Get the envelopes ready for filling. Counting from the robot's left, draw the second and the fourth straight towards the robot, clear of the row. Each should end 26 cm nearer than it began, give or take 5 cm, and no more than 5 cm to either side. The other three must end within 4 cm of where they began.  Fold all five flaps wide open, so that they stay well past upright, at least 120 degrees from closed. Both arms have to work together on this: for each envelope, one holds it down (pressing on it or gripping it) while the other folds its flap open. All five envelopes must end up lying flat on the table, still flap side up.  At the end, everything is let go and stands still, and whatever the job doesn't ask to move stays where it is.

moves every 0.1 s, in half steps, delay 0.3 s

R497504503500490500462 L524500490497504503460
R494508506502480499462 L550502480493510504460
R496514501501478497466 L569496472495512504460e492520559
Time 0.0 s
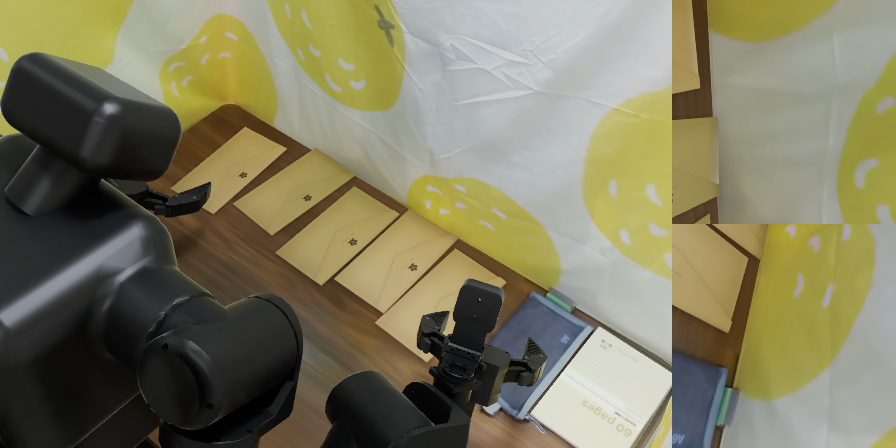C549 R552732401531556577593500463108e471722304 L441740487570528566569500428108e336712384

R497518499499480498481e521474460 L571496471495510504460e493522565
R497518499499482498500e525474461 L572498469495512504460
R499516498499482498500 L573498471494510502460
R496516501500480500500 L573498471494510502460
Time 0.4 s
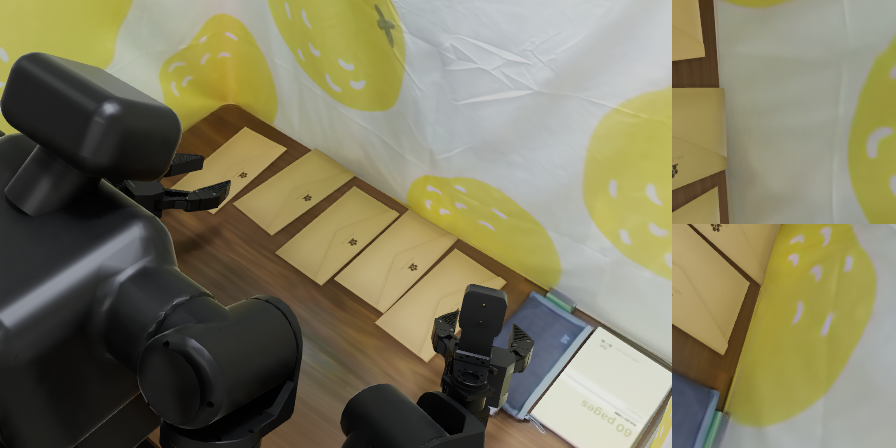C549 R550734403519554582597500477070e474719300 L452741482572534560565499424064e337715391

R497516503501482497500 L573498471494510502462e534534548
R497516503501482497500 L571498471495510504475e537532549
R492518502500480500500e530482482 L572502469495512504488
R495516504500480500500e533484483 L573500471495510504500
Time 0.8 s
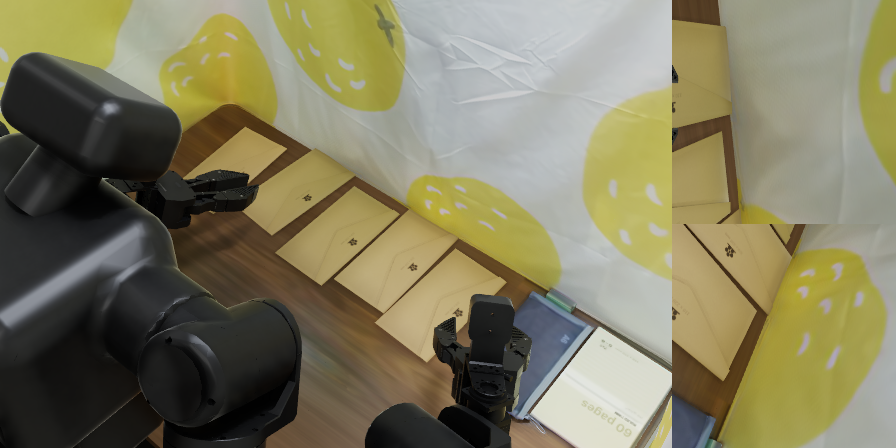C549 R550736403509553584600498490070e479716295 L466742476575539554560496420013e342721399

R494518502499480498500 L571502471495510504500
R493516504502480499500 L573500471494510502500
R495514506502480499500 L571504471494510502500
R495514506501480497500 L571504471495510504500e558520545
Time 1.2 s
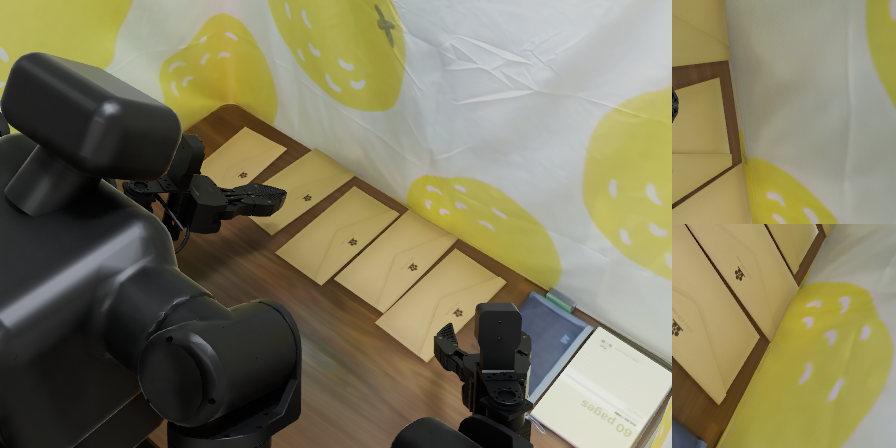C549 R548740404497553585600498504070e484713293 L480743470577544547554496416000e352728407

R495514506501480497500 L571504471495510504500e559516548
R495514504500480500500 L571502473495510504500
R495512506502480499500 L571506471493510504500
R494512506501480497500 L573504471495510504500
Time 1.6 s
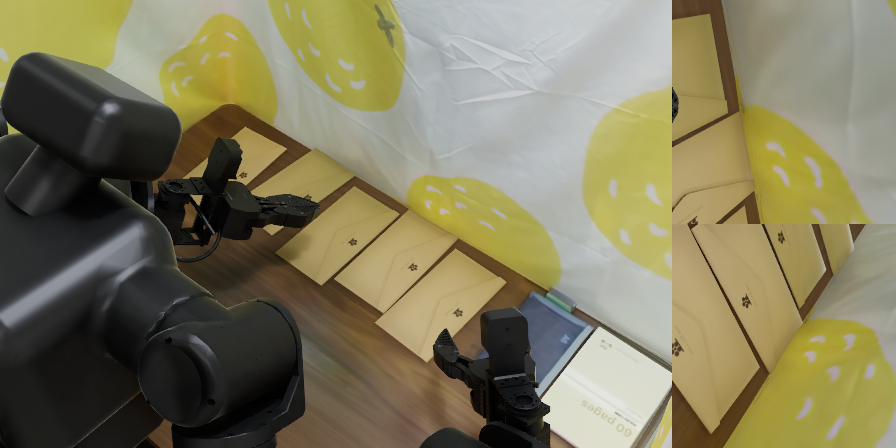C549 R547742405486552584598497519070e489712293 L493745465579548539548493412000e364732413

R494514506501482497500 L571504471495510504500e562504537
R494514506501480497500 L571506471493510504500e561500541
R493514504502480499500 L568508476495508506500
R495512504502480499500 L569506474495508504500
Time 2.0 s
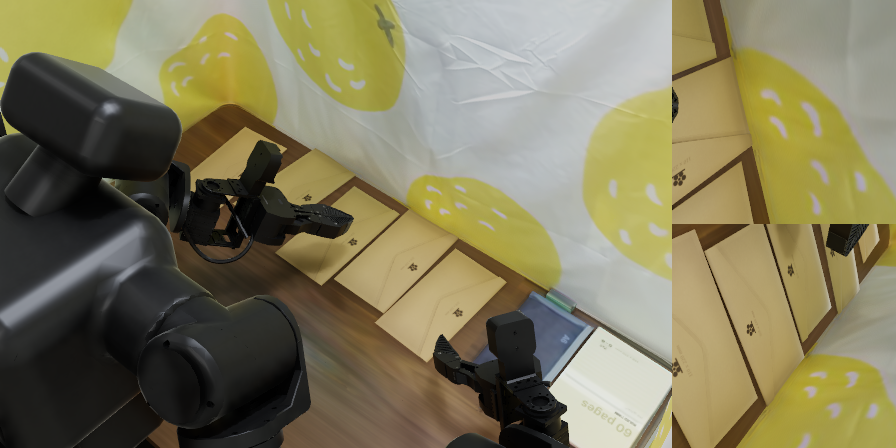C549 R545745406473551582594495534070e496711294 L509746458580552530541490410000e379734419

R495512506501480497500 L570508469495510504500
R495512506501480497500 L570510469493510504500e559486540
R495512504501482497500 L566508471493510504500e554482546
R497508503500490500500 L539504492499506503500
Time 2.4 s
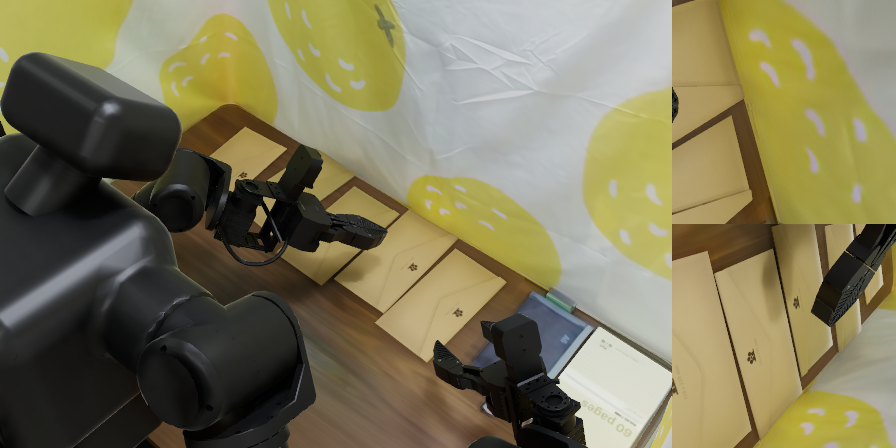C549 R544748406463550578589494545070e500711297 L521748453579555525537488408000e389733424

R497506503500488500500 L534504489499506503500
R495506504502484499500 L538506482497508503500
R497506505501486497500 L540504481497508503500e533482538
R497504505501490497500 L531504486497506503500e522482543
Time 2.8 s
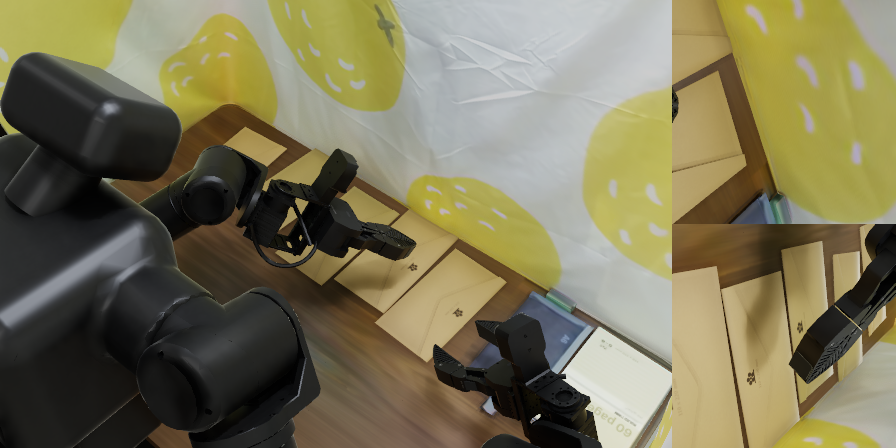C549 R542750407456550574584494554070e505711300 L530750449579558519533486407000e398730431

R499502503502492499500 L521504500
R498502501500492500500 L518504496499502503500
R499502503500494500500 L515504493498504501500e511486528
R499500503501494497500 L514500491e507484536
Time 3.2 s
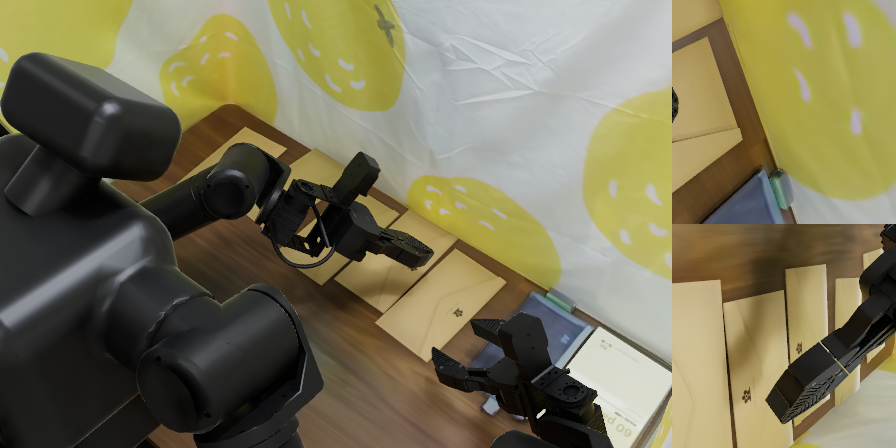C549 R542751407450550571579492561070e508711302 L536751446579560514529484406000e403727436

R498502501500494500500 L511504503501502502500
R498502501500494500500e519488500 L513504496
R499500503502494499500e521486500 L513502494499502503500
L510500493e507484529
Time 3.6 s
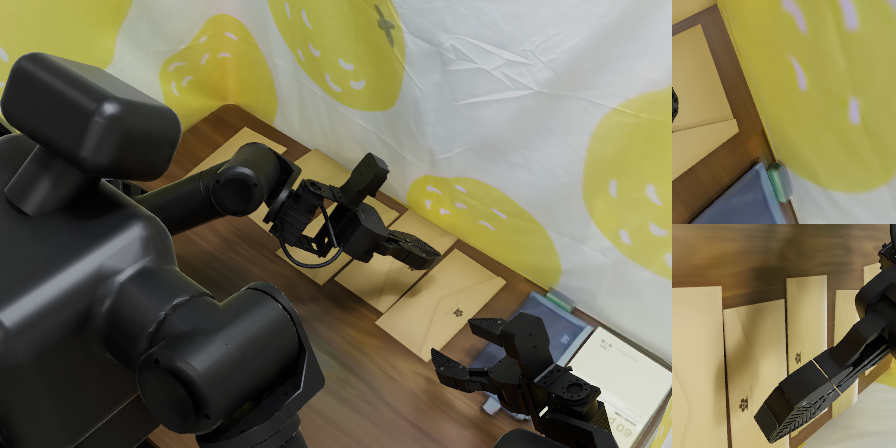C549 R541752407448550569577492564070e510711304 L539751445578561512527483405000e405725440

L507498496e501486529
L501502508
hold
hold
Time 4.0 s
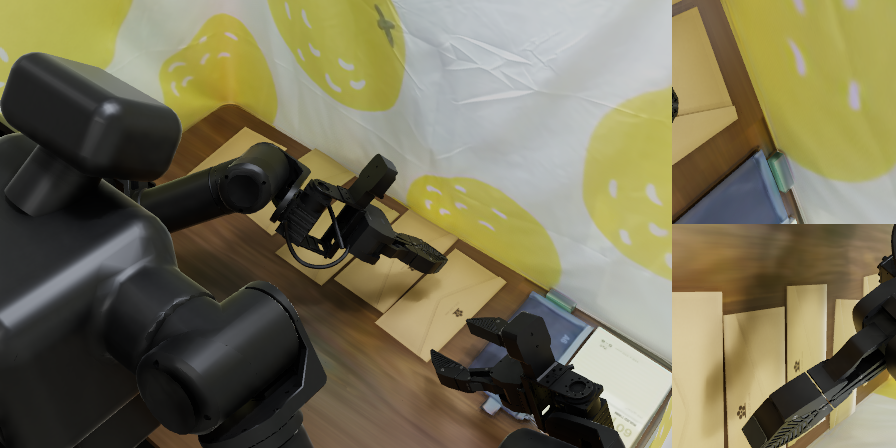C549 R541752408446550568575492566070e512709304 L541751444578562510527482405000e407724442

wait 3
R486522515 L513520500
R474538529500502500500 L523538501
R466542532 L524544497
R478526522 L516526497e510486518
R487522512500502500500 L510522497e503486524
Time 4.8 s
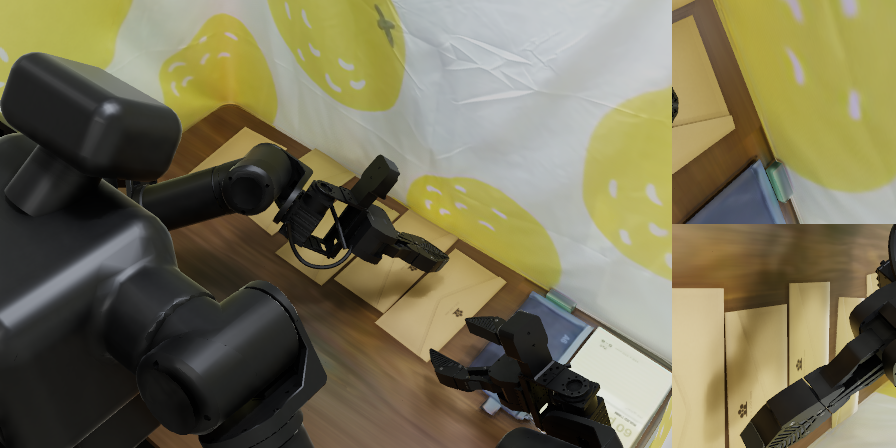C549 R539755410447550568575491565070e512710305 L543755445578562511527483405000e408722444

R492524509 L505524503
R490528507 L501526497
R494522506 L501518497
R497514503 L501516496e498494513
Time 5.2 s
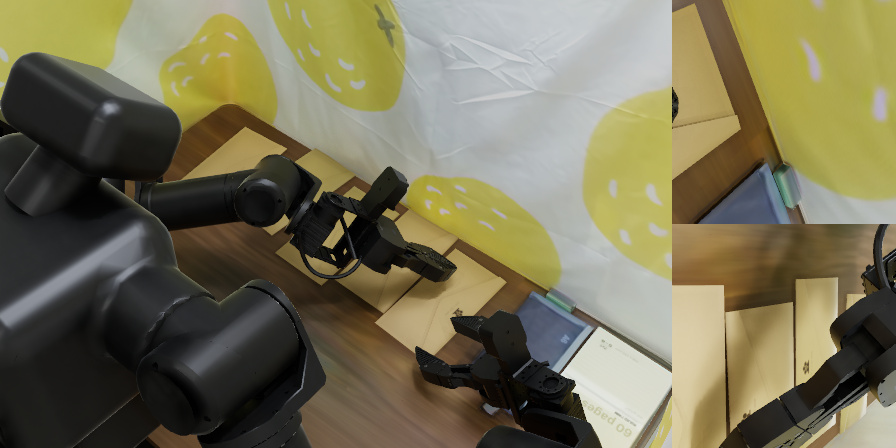C549 R536760414447550569576491565070e510713307 L545760445578562511527483405000e409721446

R498510501 L498516494e497492518
R498508501 L494516502
R497508499 L494518500
R497510499 L491522499
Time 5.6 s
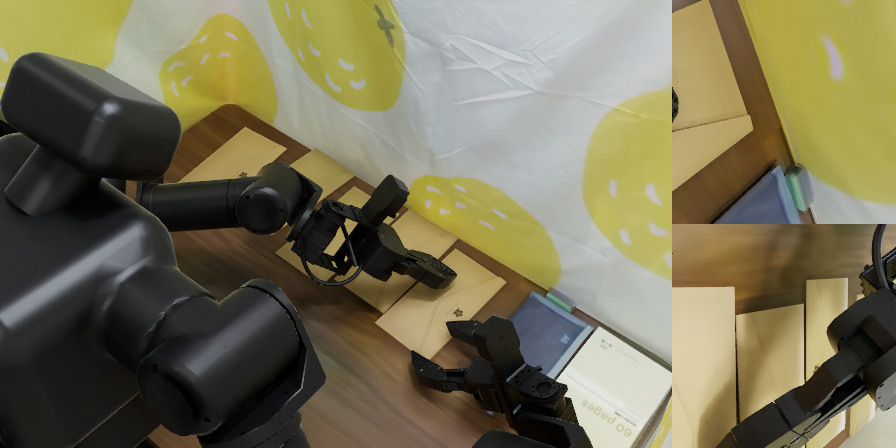C549 R535764414447550569576491565070e509714308 L546763445579561510526482405000e409720447

R497512499 L489524499
R497512499 L489524499e495496510
R497512497 L489524499e495496512
R496512495 L489524499
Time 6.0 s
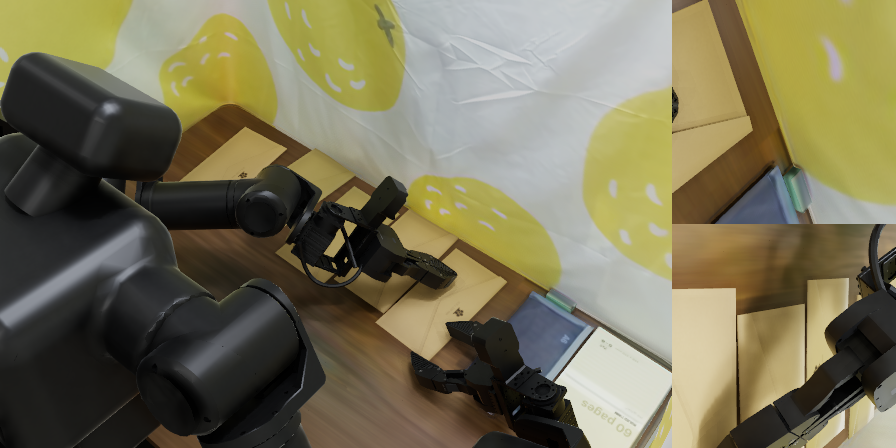C549 R535764414447549569576490565070e509714309 L546763445579560511526482405000e409720448

R496512495 L489524497
R496512495 L489524497
R496512495 L489524497
R496512495 L489524497
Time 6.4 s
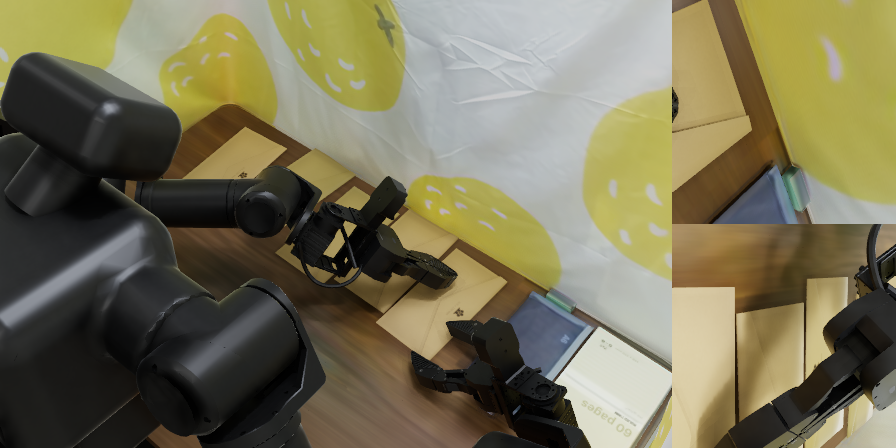C549 R535764415447549569576490565070e509714309 L546763445580560511526482405000e409719449

R496512495 L489524497
R496512495 L489524497
R496512495 L489524499
R496512495 L489524497
R496512495 L489524497
R496512495 L489524497
R506506505 L489524497
R515498514 L489524497
R521498519 L489524497
R521500519 L489524497
R511498513 L489524497e497492516
R506492511 L488524495e497490518
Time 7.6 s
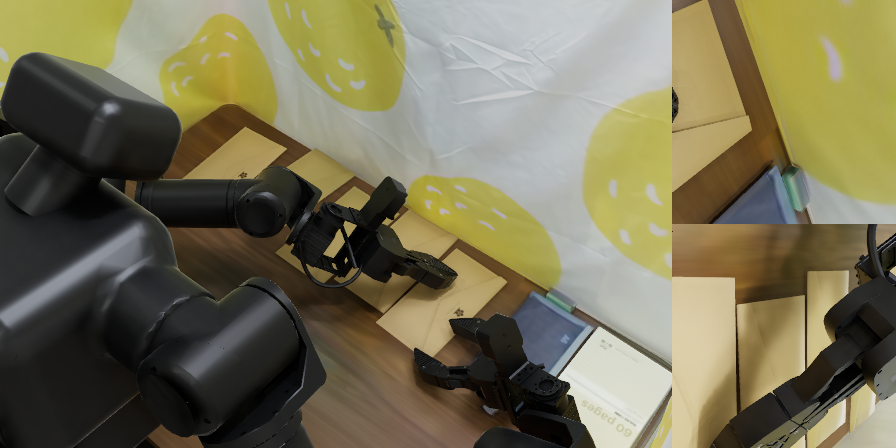C549 R537764417447550569576491565071e510715311 L546763445580560511526482405000e409719450

R501490508 L488524495500504506500
R501488508 L488524495
R502488506 L487524493
R501490504 L487524493
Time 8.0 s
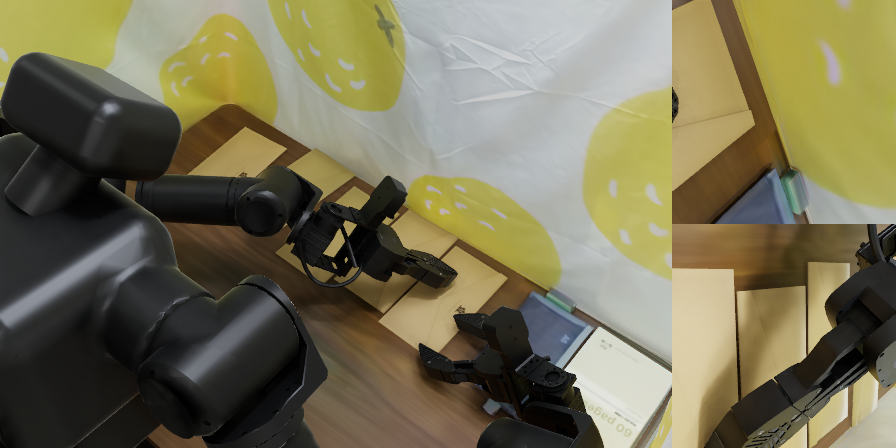C549 R538764418447550568576492565071e512715313 L546763445580560511526482405000e409718452

R499492503 L487524493
R499492503 L487524493
R499494503 L487524493e497494511
R499494503 L487524493e498492513
